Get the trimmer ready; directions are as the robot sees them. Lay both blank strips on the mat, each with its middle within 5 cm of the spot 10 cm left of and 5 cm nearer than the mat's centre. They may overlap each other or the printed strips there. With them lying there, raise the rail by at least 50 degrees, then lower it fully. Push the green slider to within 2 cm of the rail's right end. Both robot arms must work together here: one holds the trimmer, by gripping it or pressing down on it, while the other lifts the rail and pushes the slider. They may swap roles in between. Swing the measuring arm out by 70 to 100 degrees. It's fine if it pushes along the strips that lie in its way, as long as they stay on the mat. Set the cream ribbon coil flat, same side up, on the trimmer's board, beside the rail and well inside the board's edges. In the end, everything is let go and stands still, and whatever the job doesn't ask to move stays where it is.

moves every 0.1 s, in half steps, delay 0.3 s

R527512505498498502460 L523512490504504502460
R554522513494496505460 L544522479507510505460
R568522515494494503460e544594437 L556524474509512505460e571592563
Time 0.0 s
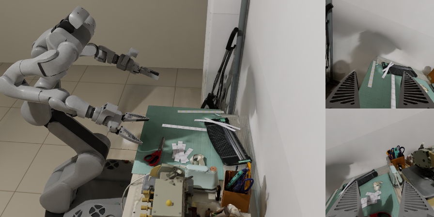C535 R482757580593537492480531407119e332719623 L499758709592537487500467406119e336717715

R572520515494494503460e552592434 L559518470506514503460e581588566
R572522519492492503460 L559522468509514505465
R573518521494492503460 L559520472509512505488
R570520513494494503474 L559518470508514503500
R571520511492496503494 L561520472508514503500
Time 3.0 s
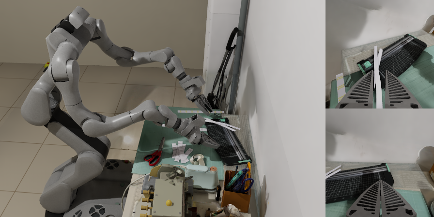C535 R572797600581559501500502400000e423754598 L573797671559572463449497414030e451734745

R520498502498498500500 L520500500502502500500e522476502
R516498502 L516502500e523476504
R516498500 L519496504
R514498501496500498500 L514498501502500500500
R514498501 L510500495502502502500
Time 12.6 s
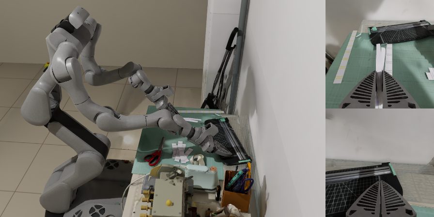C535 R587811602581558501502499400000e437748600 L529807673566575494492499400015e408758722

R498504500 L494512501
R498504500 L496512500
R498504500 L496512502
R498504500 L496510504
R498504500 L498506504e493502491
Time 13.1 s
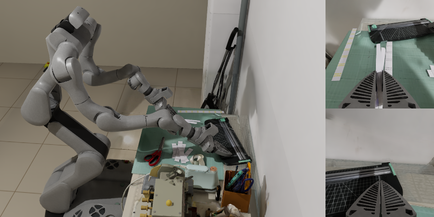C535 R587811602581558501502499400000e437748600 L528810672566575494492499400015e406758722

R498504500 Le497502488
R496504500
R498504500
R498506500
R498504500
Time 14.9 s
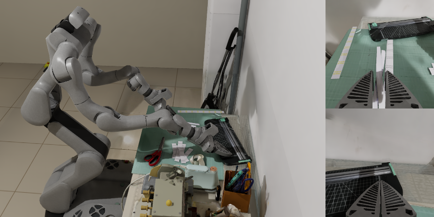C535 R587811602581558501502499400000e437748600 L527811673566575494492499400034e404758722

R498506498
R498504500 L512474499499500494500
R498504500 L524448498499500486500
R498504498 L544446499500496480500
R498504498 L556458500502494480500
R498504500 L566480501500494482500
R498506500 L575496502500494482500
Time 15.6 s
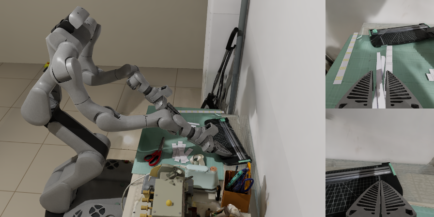C535 R587811602581558501502499400000e437748600 L532803673572569495494499400034e405758722

R498504498 L577502506502492484500e530502483
R498504498 L577502504502490484500e531504473
R496504500 L574502496498492484500
R496504500 L576500498500492484500
R498506498 L577498502502490484500
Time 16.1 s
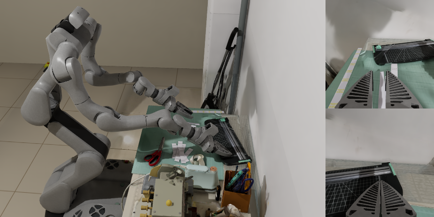C535 R587811602581558501502499400000e437748600 L551801674583556502501501400034e413758721

R498506498 L578498500500492484500
R498504498 L576498500500492484500
R498504498 L576498500500492484500
R498504498 L578498498500492484500
R498504500 L578498500500490484500
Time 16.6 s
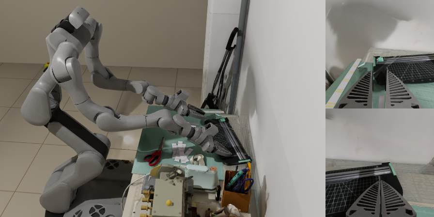C535 R587811602581558501502499400000e437748600 L568802675589545508509501400034e423757716

R498504500 L548496497499494490500
R498504498 L542496498499496492500
R498504498 L546502501501496492500
R498504498 L548502499501496490500
R498504498 L540500498501496492500
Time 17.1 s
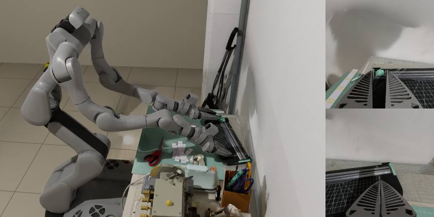C535 R587811602581558501502499400000e437748600 L582802676592535514515500401034e435754709

R498504498 L524498498
R498504498 L516502498
R498504498 L514510501
R498504500 L514512501
R498504500 L512508501
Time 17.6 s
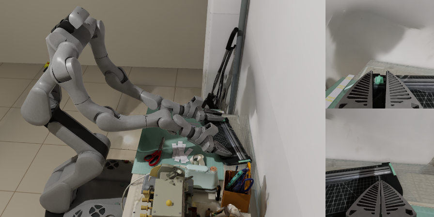C535 R587811602581558501502499400000e437748600 L590803676594531517518500402034e443751705

R498504498 L510508501
R498504498 L508508501
R498504498 L508506503
R498504498 L506506501
R498504498 L502506502
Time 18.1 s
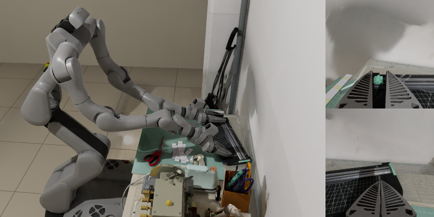C535 R587811602581558501502499400000e437748600 L592806676594531517517501402034e447749704

R498504498 L500504500
R498504500
R498504500
R498504498
R498504498
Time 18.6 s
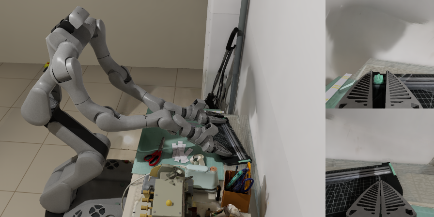C535 R587811602581558501502499400000e437748600 L593807676594530517517501402034e448748704

R498504498
R498504498
R498504498
R498504498
R498504498
R498504500
R498504500
R498504498
R498504498 L500500500500500500491
R498504498 L500500500500500500491
R498504498 L500500500500500500483
R498504498 L500500500500500500484
R498504498 L500500500500500500486
R498504498 L500500500500500498486
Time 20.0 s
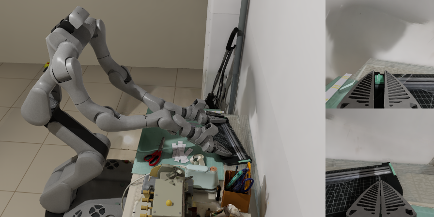C535 R587811602581558501502499400000e437748600 L593807676594530517518500402022e448748703

R498504500 L500500500500500498491
R498504500 L502500500500500500491
R498504498 L502500500499500506491
R498504498 L502500500499500510490
R498504498 L500500504498500516490
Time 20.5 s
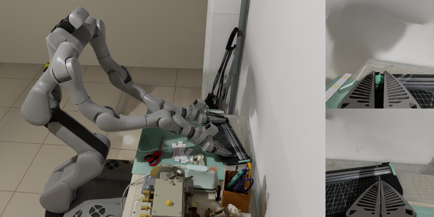C535 R587811602581558501502499400000e437748600 L593807676594530517518500402022e448748704

R498504498 L500500504496500521490
R498504498 L502500504495500525490
R498504498 L504500504495500527490
R498504498 L504500504495500529490
R498504498 L504498504495500529490
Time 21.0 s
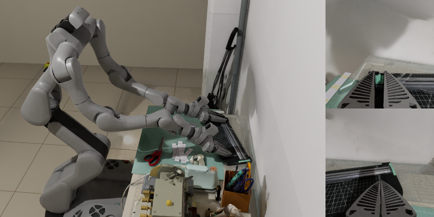C535 R587811602581558501502499400000e437748600 L594807676588545515517499402022e449748705

R498504498 L504498502495500529490
R498504498 L504500500495500529490
R498504498 L504500498495500527490
R498504498 L504500498495500527490
R498504498 L504500498496500521490
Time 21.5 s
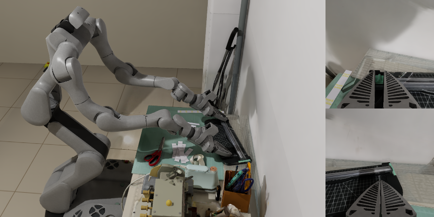C535 R587811602581558501502499400000e437748600 L595808677574566513518499402021e457742704

R498504498 L504498498497500514490
R498504498 L502500498499500508490
R498504498
R498504498
R498504498
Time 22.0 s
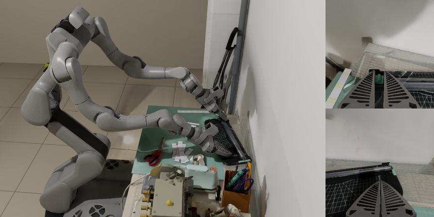C535 R587811602581558501502499400000e437748600 L595808677563577511518499402021e467733703

R498504498
R498504498
R498504498
R498504498
R498504498
R498504498
R498504498
R498504498
R498504498
R498504498 L500500502500500500514
R498504498 L500500502500500500514
R498504498 L500500502500500500511
R498504498
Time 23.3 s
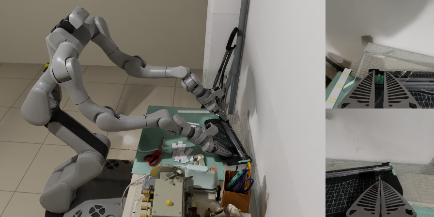C535 R587811602581558501502499400000e437748600 L596808677562577510518499402023e468732703

R498504498
R498504498
R498504498
R498504498 L486482497
R498504498 L473464493
R498504498 L474472479490494497500
R498504498 L483488468477486494500
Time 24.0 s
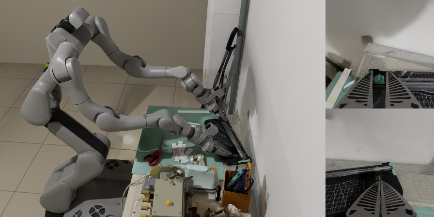C535 R587811602581558501502499400000e437748600 L595806677562577511518499402033e466733702

R498504498 L488498463471480493500
R498504498 L492502461469480493500
R498504498 L493502456469478493500
R498504498 L494502458467478493500
R498504498 L493502456467478493500
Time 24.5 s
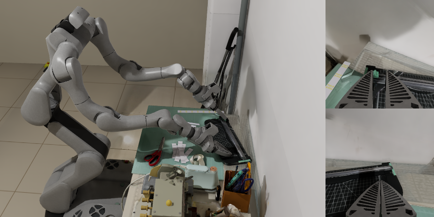C535 R587811602581558501502499400000e437748600 L591802671565576505530480407033e459740698

R498504498 L494502458469478493500
R498504498 L493500456467478491500e471518487
R498504498 L492500459467478491500e471518495
R498504498 L493504475471478493500
R498504498 L493504471469478493500
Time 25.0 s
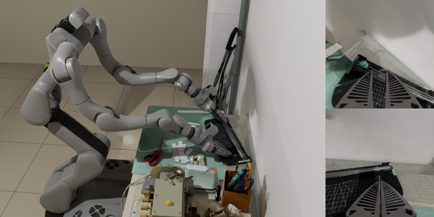C535 R587811602581558501502499400000e437748600 L590802660570571496544452424033e451744692

R498504498 L494502460467478493500
R498504498 L492502459467478493500e481508490
R498504498 L492502459467478493500e483508496
R498504498 L494510477471476495500
R498504498 L493508469469478495500
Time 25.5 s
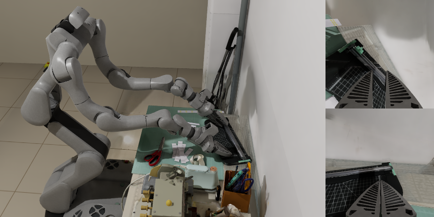C535 R587811602581558501502499400000e437748600 L589802650576564490553430451033e444747688

R498504498 L492504459467480493500
R498504498 L492504463467478493500e493502495
R498504498 L493506467469478493500
R498504498 L501518492486486497500
R498504498 L508524497
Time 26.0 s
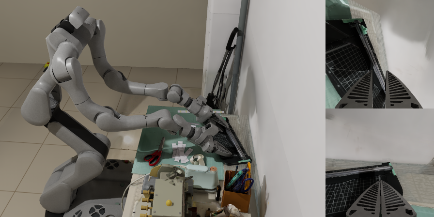C535 R587811602581558501502499400000e437748600 L588803641582556488554418484033e442747685

R498504498 L518516500e537490524
R498504498 L522510502e541488530
R498504498 L526508521
R498504498 L524502514
R498504498 L521500506
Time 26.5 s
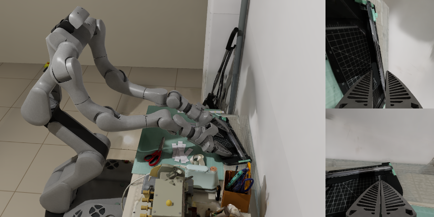C535 R587811602581558501502499400000e437748600 L590808640583555489554416493033e446745686

R498504498 L521500504e534484521
R498504498 L518496502e536482522
R498504498 L524496522
R498504498 L519492512
R498504498 L513490505
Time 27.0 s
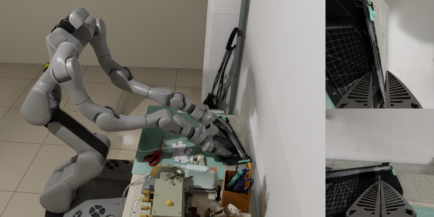C535 R587811602581558501502499400000e437748600 L594808640583555489555416493033e452743689

R498504498 L510488503
R498504498 L508488503e518490514
R498504498 L506486501e518490516
R498504498 L512486517
R498504498 L509488507
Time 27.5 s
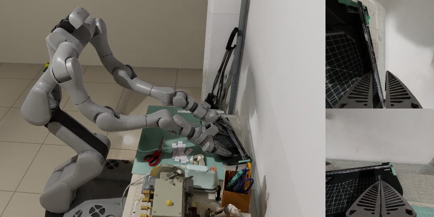C535 R587811602581558501502499400000e437748600 L596807640583555488555416493033e456740691

R498504498 L504492502
R498504498 L502496500
R498504498 L502496500
R498504498 L502496500
R498504498 L500496500
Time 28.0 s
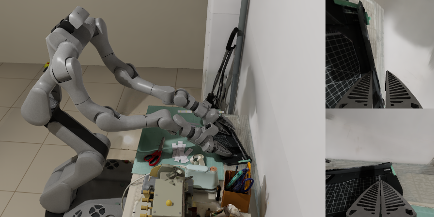C535 R587811602581558501502499400000e437748600 L598805642583555489554416493033e458739693

R498504498
R498504498
R498504498
R498504498
R498504498
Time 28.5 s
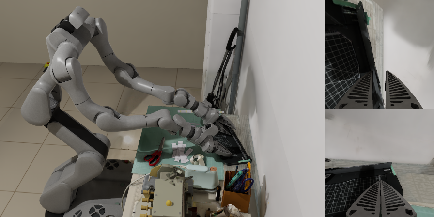C535 R587811602581558501502499400000e437748600 L598805642583555489554416493034e458740693

R498504498
R498504498
R498504498 L492502503
R498504498 L484502502
R498504498 L478494518
R498504498 L475482533
R498504498 L483476552
R498504498 L492474561e484520556
R498504498 L499484544e494508543
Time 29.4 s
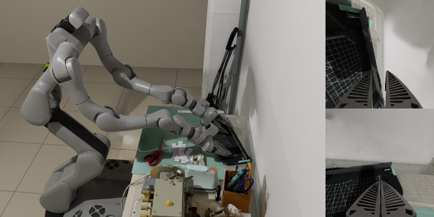C535 R587811602581558501502499400000e437748600 L594803645583555490554416493034e454743696

R498504498 L513492547
R498504498 L522494556
R498504498 L518494540
R498504498 L523500524
R498504498 L532508521
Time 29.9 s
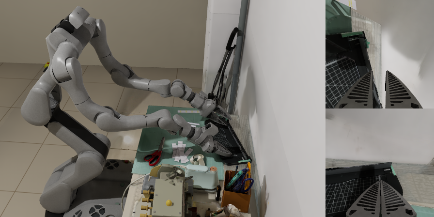C535 R587811602581558501502499400000e437748600 L595799658583555490554416493034e452746705

R498504498 L528514517
R498504498 L515518505
R498504498 L498520496
R498504498 L487518493
R498504498 L483518492
